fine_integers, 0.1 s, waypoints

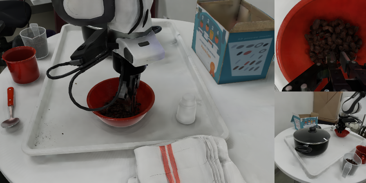R 637 -202 25, -2 1 -100, 35 94 0, 17. Camera 621 -675 442, 6 78 -62, 100 -7 0
63666,-20224,2467,-5526,-30659,-93,1666

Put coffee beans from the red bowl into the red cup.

63976,-20405,2219,-5541,-30858,7,1684
